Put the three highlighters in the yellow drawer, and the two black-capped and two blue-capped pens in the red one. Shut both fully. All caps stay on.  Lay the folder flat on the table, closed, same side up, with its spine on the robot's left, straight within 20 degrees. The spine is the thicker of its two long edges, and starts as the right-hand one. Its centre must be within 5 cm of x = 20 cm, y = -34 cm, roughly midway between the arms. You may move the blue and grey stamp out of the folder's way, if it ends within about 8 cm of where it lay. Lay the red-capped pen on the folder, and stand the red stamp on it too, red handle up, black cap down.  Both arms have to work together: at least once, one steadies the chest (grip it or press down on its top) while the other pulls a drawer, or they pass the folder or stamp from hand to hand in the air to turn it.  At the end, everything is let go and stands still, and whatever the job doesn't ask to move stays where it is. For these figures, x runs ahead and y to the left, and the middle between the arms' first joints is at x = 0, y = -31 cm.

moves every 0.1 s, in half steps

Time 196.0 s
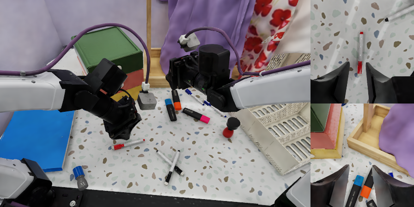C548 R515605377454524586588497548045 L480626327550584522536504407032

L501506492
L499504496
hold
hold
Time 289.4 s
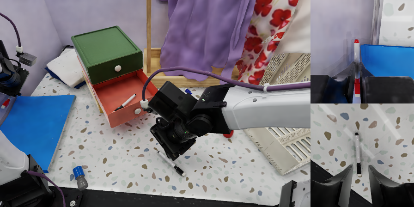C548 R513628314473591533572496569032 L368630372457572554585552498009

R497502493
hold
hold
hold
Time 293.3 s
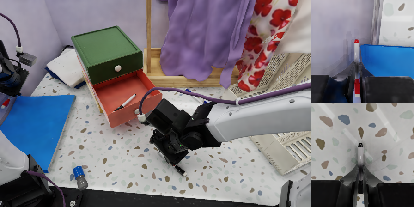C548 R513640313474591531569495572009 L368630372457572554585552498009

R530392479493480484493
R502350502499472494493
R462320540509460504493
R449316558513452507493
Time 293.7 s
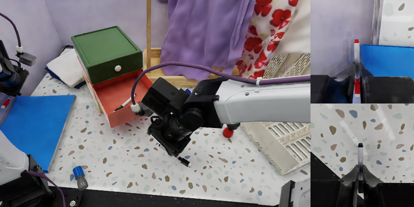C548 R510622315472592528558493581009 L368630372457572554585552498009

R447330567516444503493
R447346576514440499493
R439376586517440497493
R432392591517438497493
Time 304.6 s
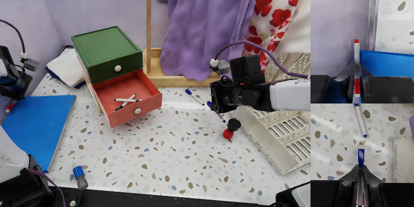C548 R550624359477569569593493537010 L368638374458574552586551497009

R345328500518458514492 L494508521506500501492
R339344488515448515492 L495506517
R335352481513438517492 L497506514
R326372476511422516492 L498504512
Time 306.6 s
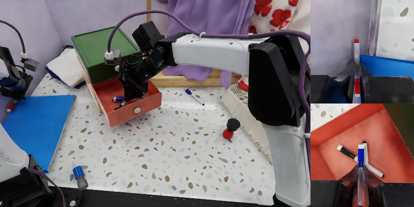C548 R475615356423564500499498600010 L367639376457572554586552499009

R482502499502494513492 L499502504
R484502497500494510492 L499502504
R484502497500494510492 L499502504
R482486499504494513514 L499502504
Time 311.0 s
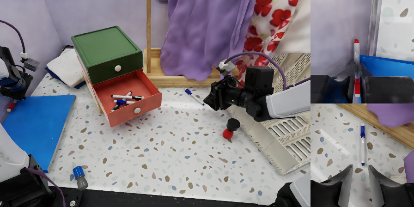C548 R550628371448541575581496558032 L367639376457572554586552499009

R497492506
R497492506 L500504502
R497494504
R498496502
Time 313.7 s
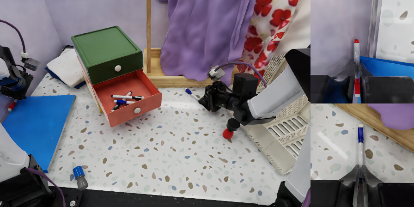C548 R546639378447538576580495559009 L367639377457572554586552499009

R505514493494500499493 L498516498
R505512493494500499493 L498516498
R503512493 L498516498
R501512492 L498516498
R501512492 L500516498
R501512492 L498516498
R501512492 L498516498
R501512492 L498516498
R501512492 L498516498
R501512492 L498516498
R504516480488500498493 L498518498
R506520469482498497493 L498518500
R512504449476498496493 L498522500
R517486430471496494493 L498528498
R511446421473492493493 L498528498
R503410419479486492493 L499530496
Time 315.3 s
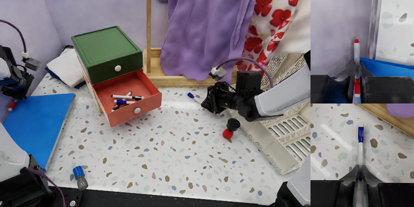C548 R548638373448547571580499560009 L367639377457571555585552499009

R473368436491476492493 L501528494
R445336455503468493493 L503528493
R416316472514458492493 L502528490
R397314473516452493493 L502528490
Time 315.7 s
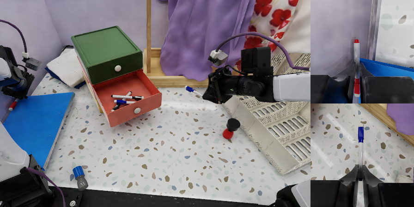C548 R544619365444554563574499567009 L367639378456571555585553499009

R392332459514448492493 L502528490
R393346452510446492493 L502528490
R377356449514440490493 L502528490
R361360448516434491493 L502528490
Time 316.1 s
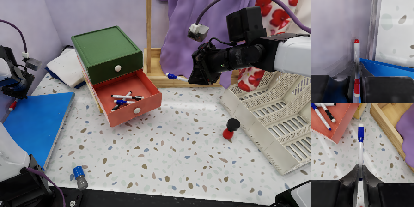C548 R524595360432556547552492585009 L367639378456571555585553499009

R340392452518428493493 L502528490
R332428452516428493493 L504528491
R341474458515434495493 L502528490
R350496466516440499493 L502528490
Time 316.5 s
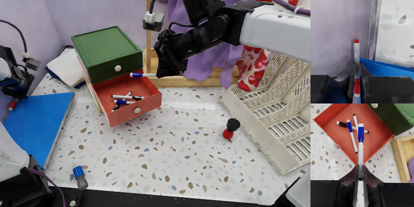C548 R501587355424560526523487597009 L367639378456571555585553499009

R374518487517452505493 L502528490
R391530506519462510493 L502528490
R420542528516476513493 L502528490
R432544546517484515493 L502528490
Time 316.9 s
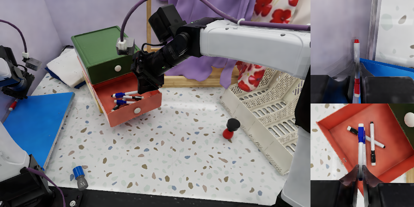C548 R487604352426566509503490599009 L367639378456571556585553499009

R443532552517490519493 L502528490
R448524549517492519493 L502526490
R458510541515492519493 L502528488
R468512531512494514493 L502528490
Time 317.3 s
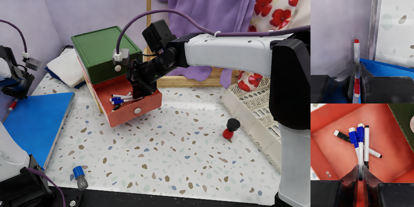C548 R482614357424565508501488599009 L367639378456571556585553499009

R473500523510494514493 L502528490494502499492
R477492516510494512493 L502528490
R483488513508496510493 L502528488
R486486510506496509493 L502526490
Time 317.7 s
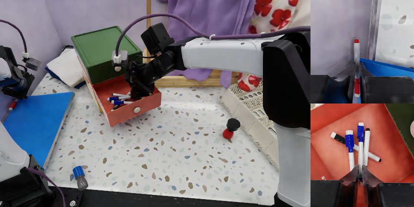C548 R480615359423563509500487599009 L367639378456571556585553499009

R488486508507496507493 L502528488
R488486508507496507493 L502528488
R488486508507496507515 L502528488
R488486508507496507515 L502528488
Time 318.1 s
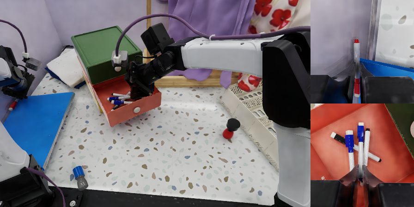C548 R480616359423563508500487599015 L367639378456571556585553499009

R488484508507496507513 L502528488
R489480506507498507500 L502528488
R491480506505498507500 L502528488
R491482506505498507500 L502528488
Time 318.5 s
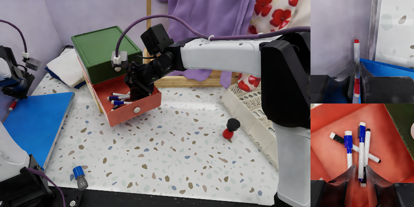C548 R479616359422562508499486599022 L367639378456571556585553499009

R491482504503498507500 L502528488
R501482496500500502500 L502528488
R511482486496500497500 L502528488
R522458471495502495500 L502526488
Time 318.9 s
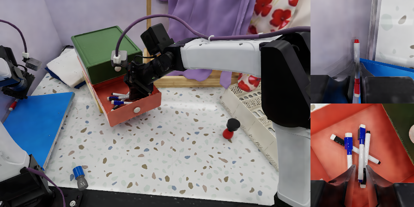C548 R479615359421561508499485599022 L367639378456571556585553499009

R532432459493504495500 L502528488
R537380466504516499500 L502528488
R539332477517526505500 L502528488
R550316481530552514500 L502526488
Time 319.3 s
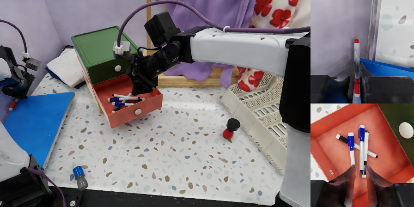C548 R482607356422562510502486599022 L367639378456571556585553499009

R563328477535574519500 L502526488
R571386448531592532522 L502528488
R569426438528604544522 L502526488
R553468447522606565516 L502528488
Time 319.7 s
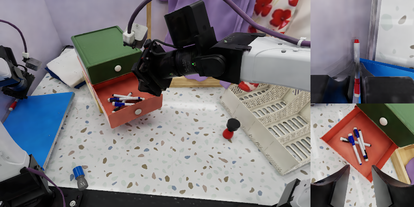C548 R491587343426548547537471588044 L367639378456571556585553499009

R535478466521606583500 L502528488
R516514489516598588500 L502526488
R507546495510590587500 L502526488
R502570502503574570500 L502528488
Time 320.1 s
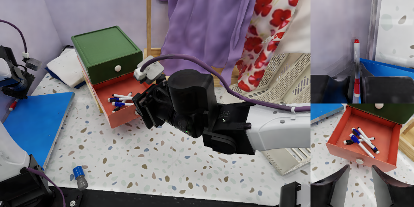C548 R491599334438525574572482567044 L367639378456571556585553499009

R499588508500562553500 L502528488
R503562515499546538500 L502528488
R509532516502536531500 L502528488
R514494513503526525500 L502528488
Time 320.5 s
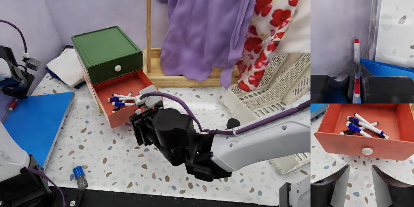C548 R489613334448520583584492554044 L367639378456571556585553499009

R514480511504520521500 L502528488
R517488505502516513500 L502528488
R518496503500514508500 L502526488
R518500501501512504500 L502528488
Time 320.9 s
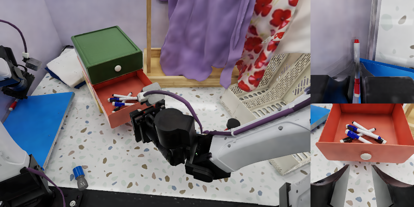C548 R488611335450516585586496551044 L367639378456571556585553499009

R518502499499510504500 L502528488
R516506499500508502500 L502526488
R514504501500506502500 L502526488
R508500501 L502528488
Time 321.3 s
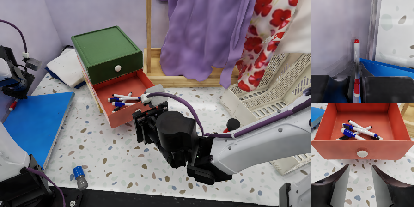C548 R490611335453515587588497548044 L367639378456571556585553499009

R502496500 L502528488
L502528488
L502528488
L502528488
R494500501 L502528490
R491500504500496498500 L501528492496502499492
R483502517 L502532490
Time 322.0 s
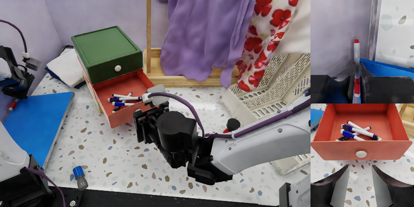C548 R491611335454515587588498547044 L367639378456571556585553499009

R472502529499494496500 L502538490
R460502550499494496500 L502538488494502497492
R451496566498494498500 L503540484494500497492
R448498582499496496500 L501538482493500497492
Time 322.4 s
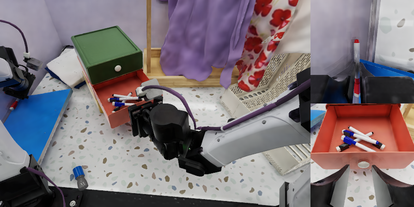C548 R487611340453515587588499548044 L367640379456570557585553499009

R445504585499494494500 L502538480493500497492
R442504591500494492500 L502538480493500497492
R442504591500494492500 L502538480493500497492
R447500588500496492500 L502538480493500497492
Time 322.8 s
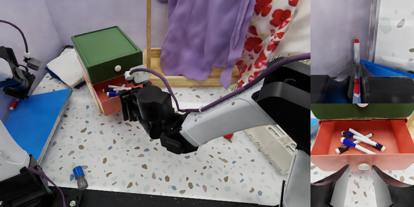C548 R478612354454515587588499547044 L367640379456570557585553499009

R450498584501496494500 L502536480493500497492
R458498573501496496500 L502536480493500497492
R463496566 L502536480493500497492
R472496552501496496500 L502536480493500497492
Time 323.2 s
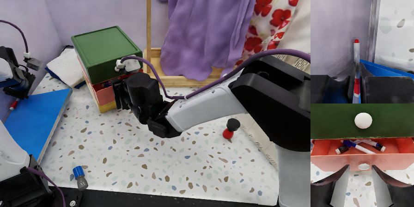C548 R473611364454515587588499547044 L367640379456570557585553499009

R478496543501496496500 L502536480493500497492
R482496533501496496500 L502536480493500497492
R484496530 L502536480493500497492
R487498526 L502536480493500497492
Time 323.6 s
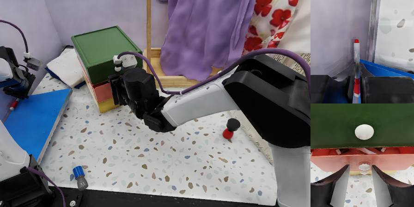C548 R470611367454515587588499547044 L367640379456570557585553499009

R489498524 L502536480493500497492
R492498521 L502536480493500497492
R495498517 L502536480493500497492
R495498515 L502536480493500497492
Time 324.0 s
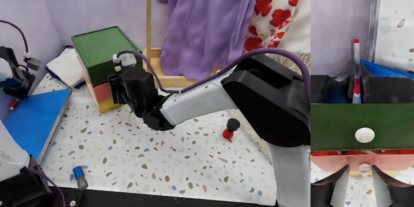C548 R470611368454515587588499547044 L367640379456570557585553499009

R495498515 L502536480493500497492
R497498514 L502536480493500497492
R498500510 L502536480493500497492
R499500504 L502536480493500497492
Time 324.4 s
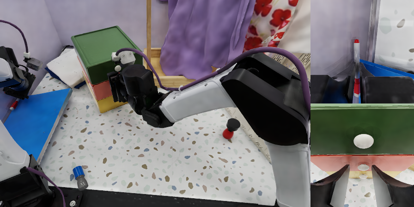C548 R469611370453516587588498548044 L367640379456570557585553499009

L502536480493500497492
L502536480493500497492
L502536480493500497492
L502536480493500497492
L502536480493500497492
L502536480493500497492
R498502500 L502538480493500497492
R498502502 L502538480493500497492
R497500504 L502542480493500497492
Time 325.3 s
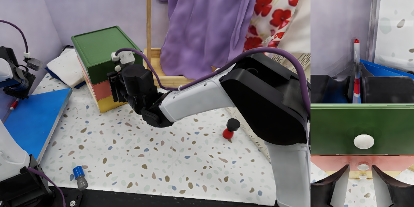C548 R469611371453516587588497548044 L367640379456570557585553499008

R497498504 L502542480493500497492
R497498504 L502542478493500497492
R500498502 L502542478491500496492
L500540476491500496492
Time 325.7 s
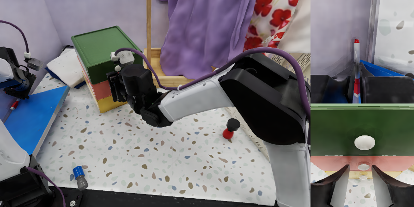C548 R469611371453516587588497548044 L367640380457569557585553499009

L500540476491500496492
L501540474491500496492
L501540474491500496492
L501540474491500496492
L501540474491500496492
L501540474491500496492
L501540474491500496492
L501540474491500496492
L501540474491500496492
L501538474491498496492
R502494498504500501500 L501538474491498496492
R505490495506500503500 L501538474491498496492
R510492469509492494500 L501538474491500496492
R516494446513482486500 L501538474491500496492
R523502409520462467500 L501538474491500496492
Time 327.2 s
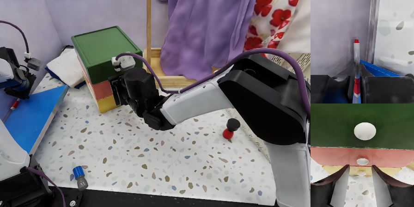C548 R471615368451518585586492551044 L367641380457569558585553499009

R526492383527446454500 L501538474491500496492
R515470366540428450500 L501540474491500496492
R500462360548414448500 L501540474491498496492
R485470365554406449527 L501538474491498496492
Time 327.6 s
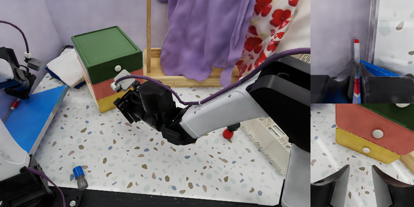C548 R476617354435523573566469568044 L367641380457569558585553499009

R475486371557404448527 L501538474491500496492
R462496379559402454519 L501538474491500496492
R455502380563402457500 L501538474491498496492
R444508384563400465500 L501538474491498496492
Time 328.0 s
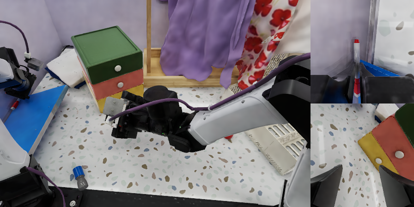C548 R471616339413526542517437575071 L367641380457569558585553499009

R438512387565400469500 L501538474491500496492
R424516396563398477500 L501538474491498496492
R410522404562398483500 L501538474491498496492
R394528413559398489500 L501538474491498496492
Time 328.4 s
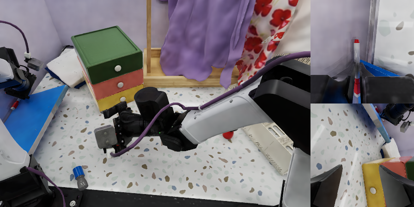C548 R462617330405528512484419556071 L367641380457569558585553499009

R390534412556396494500 L501538474491500496492
R373530427552404504500 L501538474491500496492
R360528441547410509500 L501538474491500496492
R368522457537428511500 L501538472491498496492
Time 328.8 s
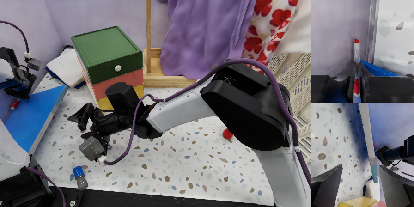C548 R437619328406527477469406517071 L367641380457569558585553499009

R380518465528444511500 L501538474491498496492
R420516461515460505500 L501538474491500496492
R445516459508472501500 L501538474491500496492
R472520456501480496500 L501538474491498496492
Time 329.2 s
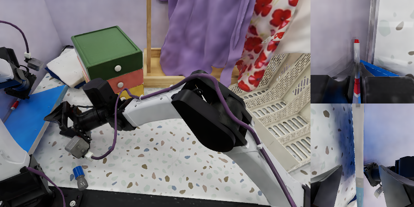C548 R423619329409524465474403501071 L367641380457569558585553499009

R483518458497486495500 L501538472491498496492
R493518462495488493500 L501538474491498496492
R496516465495490493500 L501538472491498496492
R498514465495490493500 L501538472491498496492
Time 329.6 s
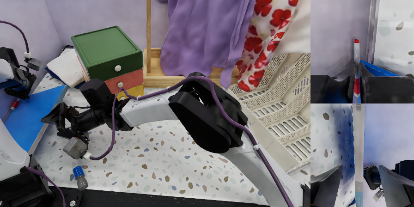C548 R422620328410524463474403500071 L367641380457569558585553499009

R498514467495492493500 L501538472491498496492
R498514467495492493500 L501538474491500496492
R498512469497492495500 L501538472491498496492
R500508480498494498500 L501538472491498496492
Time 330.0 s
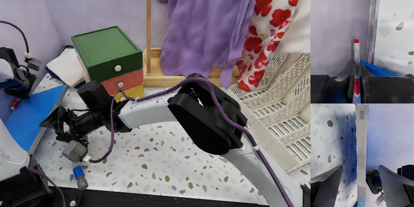C548 R421621325412525461472404501071 L367641380457569558585553499009

R500504490 L501538472491498496492
R502504502 L501538474491498496492
R503502505 L501538472491498496492
R503502505 L501538472491498496492
R503502505 L501538472489498496492
R501502504 L501538472489498496492
L501538472489498496492
L501538472491498496492
R500504502498502498500 L501538472491498496492
R500508502 L501538472489498496492
R494510501 L501538472489498496492
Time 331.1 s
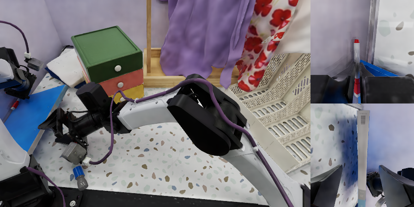C548 R421621323413525459472404500071 L367641380457569558585553499009

R489512502499502496500 L501538472489498496492
R483510503 L501538472489498496492
R477502504 L501538472489498496492
R475498503 L501538472491498496492
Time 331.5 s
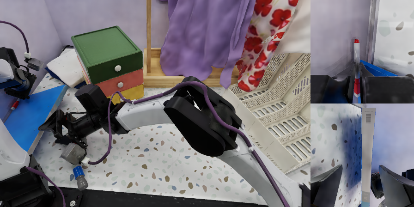C548 R419624324413526459471404501071 L367641380457569558585553499009

R474500499500504498500 L501538472489500496492
R472502499 L501538472489498496492
R470504498 L501538472489498496492
R472504499 L501538472489498496492
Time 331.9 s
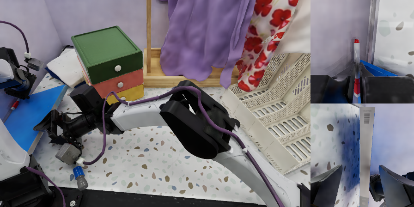C548 R416624324413526458471404500071 L367641380457569558585553499009

R473504501499504496500 L501538472489498496492
R475504501497504495500 L501538472489500496492
R473502503499504496500 L501538472489498496492
R473500501 L501538472489498496492
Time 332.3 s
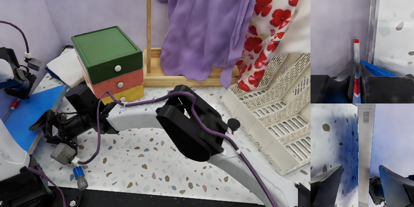C548 R413625324413526458471404500071 L367641380457569558585553499009

R476500500498504498500 L501538472489498496492
R482500499 L501538472489498496492
R486500497 L501538472489498496492
R490498498 L501538472489498496492
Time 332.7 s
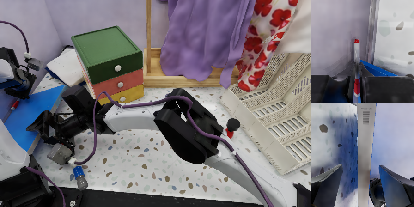C548 R410626324413526458471404500071 L367641380457569558585553499009

R492494500 L501538472489500496492
R492494499 L501538472489500496492
R492494499 L501538472489498496492
R494494499 L501538472489498496492
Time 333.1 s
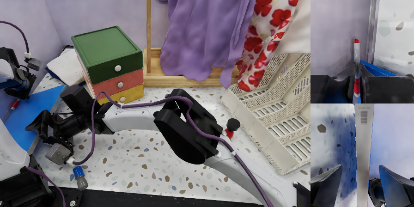C548 R409625324413527459471404500071 L367641380457569558585553499009

R496498499 L501538472489498496492
R500500502500502500460 L501538472489498496492
R501500504500502500460 L501538472489498496492
R502500502500500500460 L501538472489498496492
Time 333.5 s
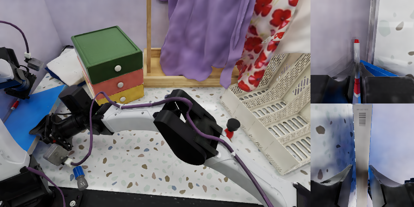C548 R409625324413527460470405501030 L367641380457569558585553499009

R502500502500500500468 L501538472489498496492
R502498502500500500473 L501538472489498496492
R502498502502500500484 L501538472489500496492
R502498502502500500484 L501538472491500496492
R500498500502500500484 L501538472489498496492
L501538472489498496492
L501538472489498496492
L501538472489498496492
L501538472489498496492
L501538472489498496492
L501538472489498496492
L501538472489498496492
L501538472489500496492
L505538464485498495492
L510538455481498492492
L513518452481498492492
L518496446479500490492
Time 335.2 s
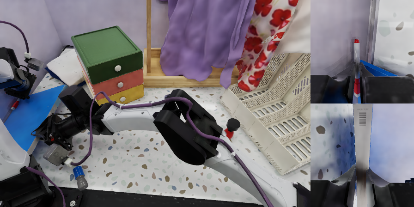C548 R409625324413527460470405501018 L367641380457569558585553499009

L521468441481500490492
L524440437485500491492
L525430421492502490492
L523426409498502491492
